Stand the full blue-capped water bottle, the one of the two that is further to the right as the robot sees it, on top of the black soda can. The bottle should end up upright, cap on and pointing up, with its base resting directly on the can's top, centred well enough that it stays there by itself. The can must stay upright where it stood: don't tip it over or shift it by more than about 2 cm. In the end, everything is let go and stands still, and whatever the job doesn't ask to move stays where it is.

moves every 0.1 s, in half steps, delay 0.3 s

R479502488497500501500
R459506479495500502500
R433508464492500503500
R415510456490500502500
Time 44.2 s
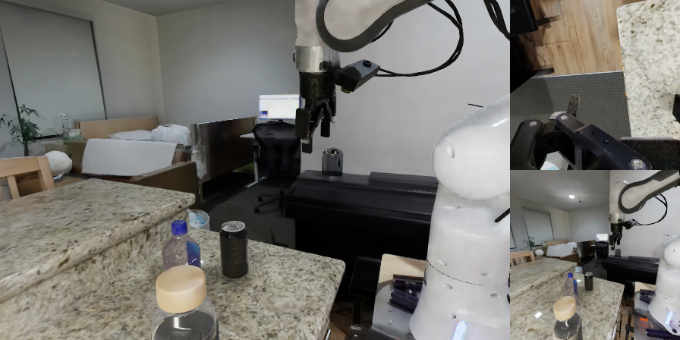C514 R534530419507596528441527424088e624458326

R407512454490502502500
R404514455490502502500
R402514454490502502500
R404514455490504502500
R405516453490504502477
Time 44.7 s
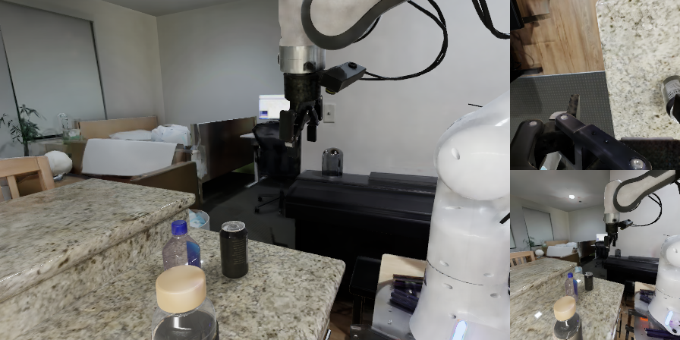C514 R523532412506597524442523422088e620454330

R403518453490504502477
R405518453490502502480
R403520453488502503490
R403520453488504503500
R405520453488504503500
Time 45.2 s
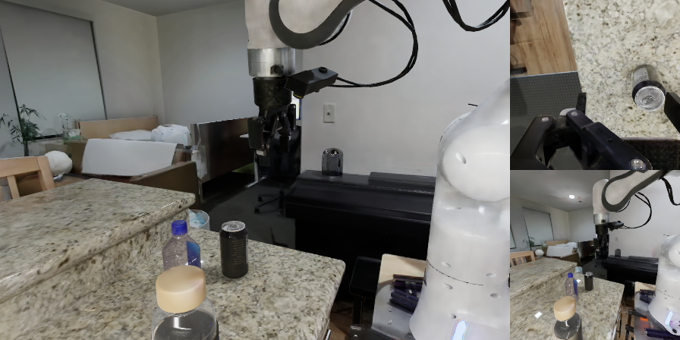C514 R507534404504598519442518420071e611447338

R405522453490504502500
R403524453490504502500
R405524453490504502500
R406528452488502501500
R406530452488502501500
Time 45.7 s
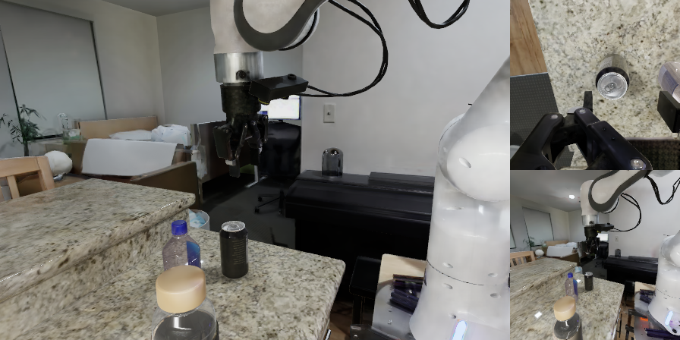C514 R492538396503599514442513419065e599443345

R407530452488504503500
R430522465490504502500
R437522469490504502500
R445520472493504501500
R448520474492504503500
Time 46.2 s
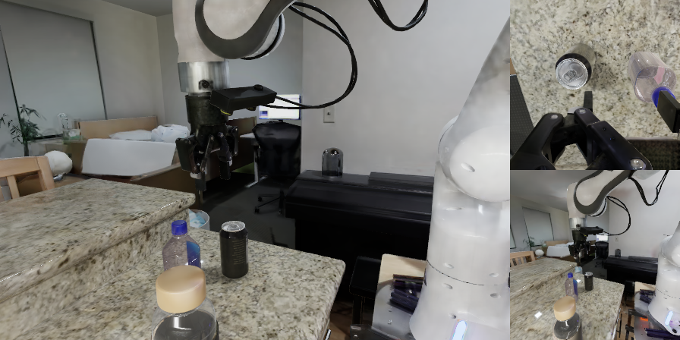C514 R477543388501600509443508418065e587440351

R455518474493504501500
R460516477493504501500
R467514480493504501500
R471512482494504504500
R474512484494504504500
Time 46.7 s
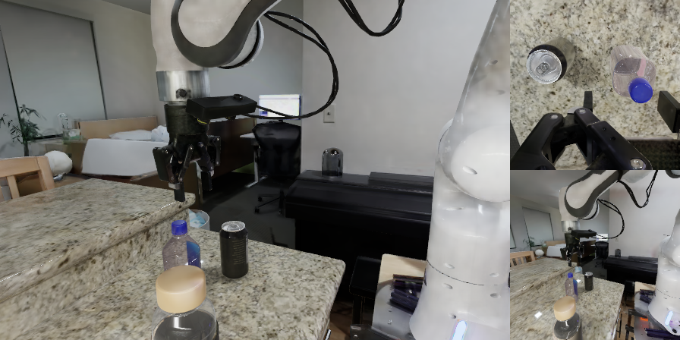C514 R468546384501600505443505418065e579440355

R480510486495504502500
R481510484495504502500
R481510484495504502500
R483510485495504502500
R485506489495504502500
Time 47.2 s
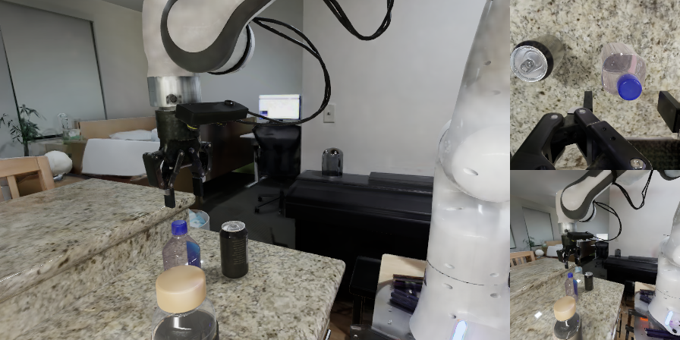C514 R465549382501600502443502418065e575440357

R489504490
R491502491
R493500492
R494500493
R495500496
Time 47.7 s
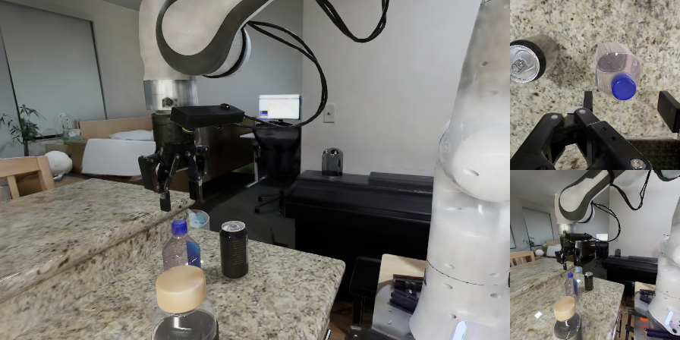C514 R463550381500600501442501418065e573440358

R497500496
hold
hold
hold
hold
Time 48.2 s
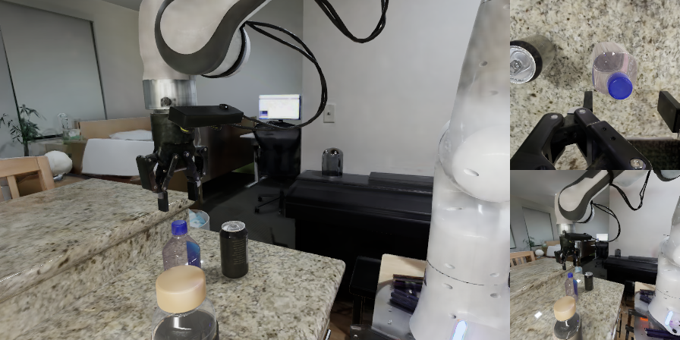C514 R462550380500600499441499419065e573440358

hold
R497520501
R497534501
R496546503
R499548502
R503544504
R507536503
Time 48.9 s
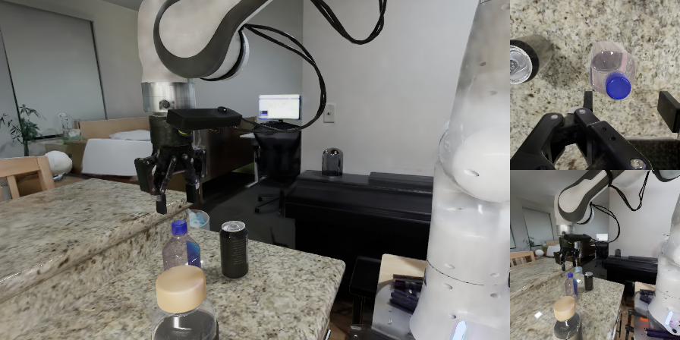C514 R461552380499600499441499419065e571441358

R509530504
R511526505
R513520506
R512518508
R512518508
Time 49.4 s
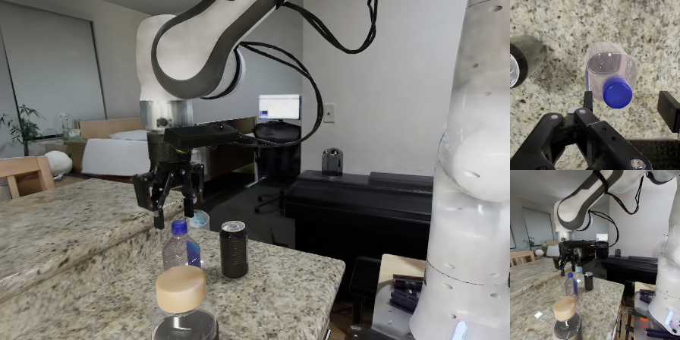C514 R460558380499600497441497419065e567441360

R512514508504498500500
R512512508505498498500
R514510509507498499500
R514508509507498499500
R512506508506498501460
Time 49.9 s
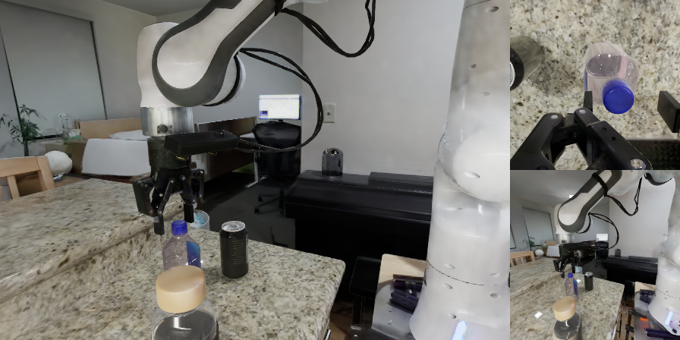C514 R460561379499600497441497420065e566442361

R512506508504498500460
R513504506504498500460
R511500505503498499460
R507498503503500499460
R505494503502500501467
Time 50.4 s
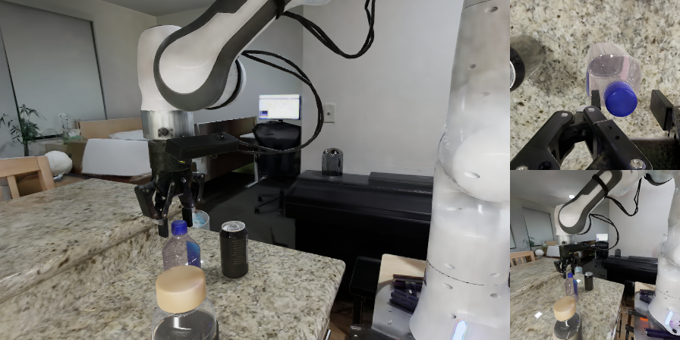C514 R460562380499600498441498419048e566442361

R504494502502500501471
R504494502500500500471
R504494502500500500471
R502494501
R500494500
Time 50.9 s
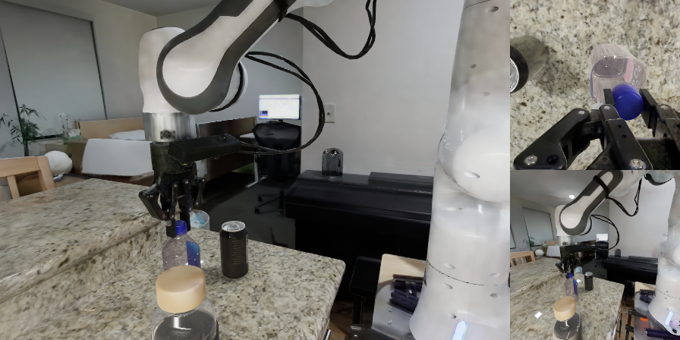C514 R461563380500600499441499419030e566442361

R499494502
R497494501
R497494501
R497494501
R497496501
R497496501
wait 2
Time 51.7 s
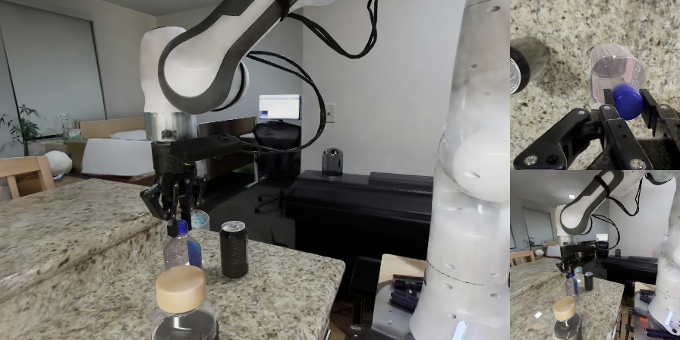C514 R462562380500600500442500419030e567442361

hold
R500482500
R500464500
R501432503
R503404504
R509380509
R514368513
R525366523
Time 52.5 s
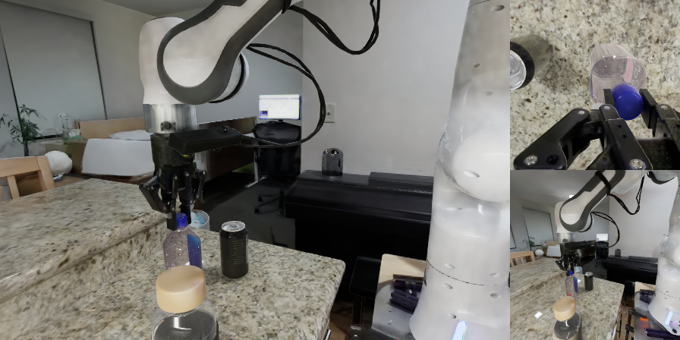C514 R462558381500600501441500419030e569441359

R530370530
R541382544496496500490
R549392556496496500490
R555422563496494500490
R556446568493494501490
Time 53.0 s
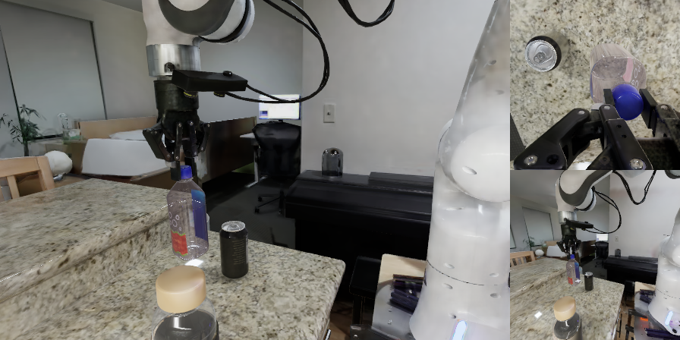C514 R465534385500600502440501420030e579440355

R551468561494494499490
R548494558494494499490
R544512552496494500490
R541522545496494500490
R531522532497494501490
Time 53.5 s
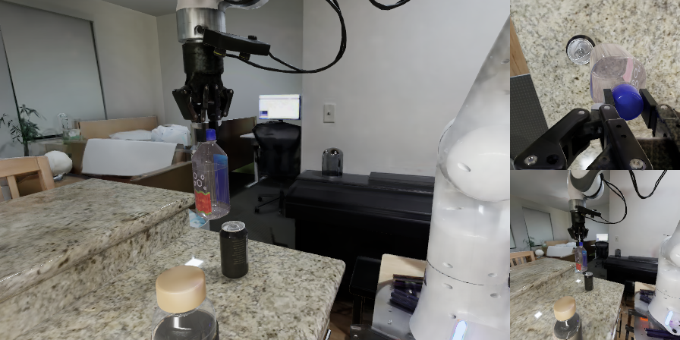C514 R476520397500600502439501420030e588440352

R523526526497494501490
R515528520499494502490
R510528520500494504490
R506526520500494504490
R502526519502494505490
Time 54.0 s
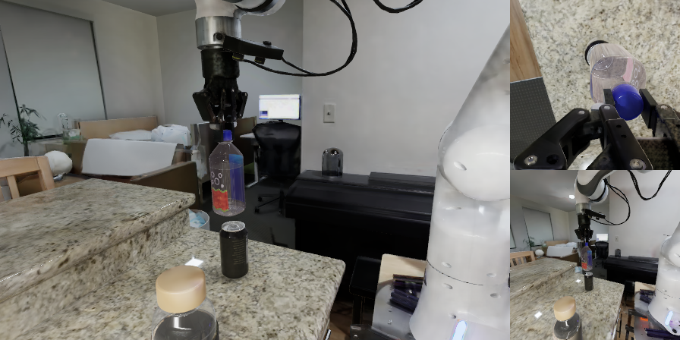C514 R482522404501600500439500420030e590440352

R499526517502494505490
R498526514502494505490
R498524514502494505490
R496522514502494505490
R496518514502494505490
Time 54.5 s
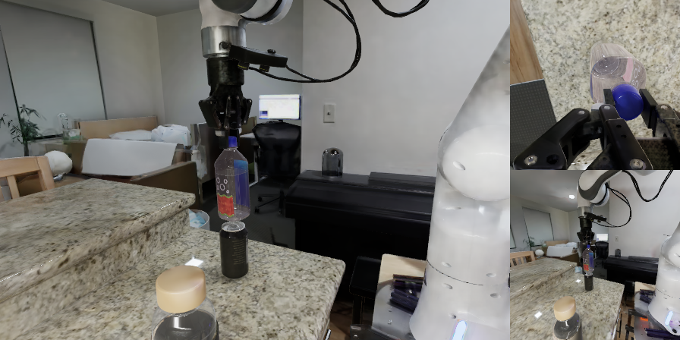C514 R485526405502600499440500420030e590440352

R494512513502494505490
R494510513500496504490
R492508512500496504490
R492506512500496504490
R493506510502494505490
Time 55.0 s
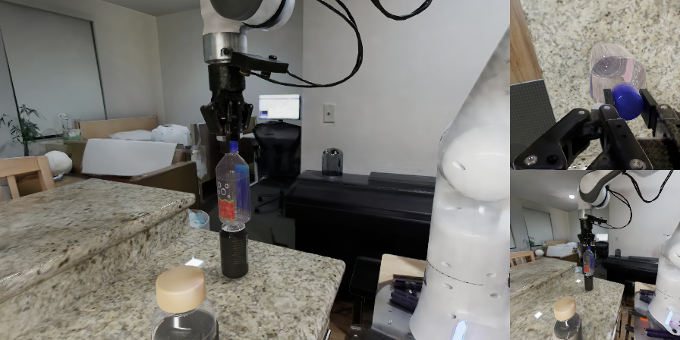C514 R485528405501600499440500420030e590440352

R494506508501496503490
R496506505
R496504503
R496502503
hold
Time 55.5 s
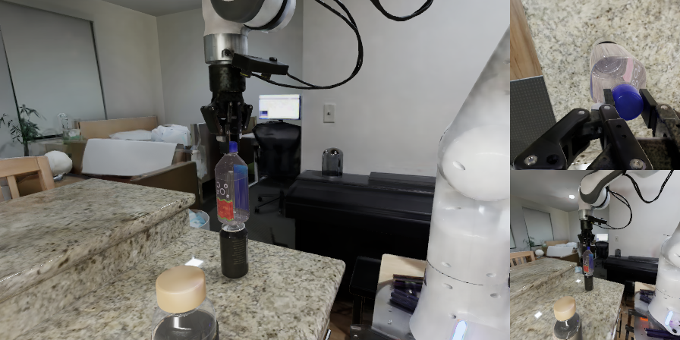C514 R485528407500600500441500419030e590440352

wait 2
R497508501
R497514501
R498516499
R500518500
R501514498
R501512498
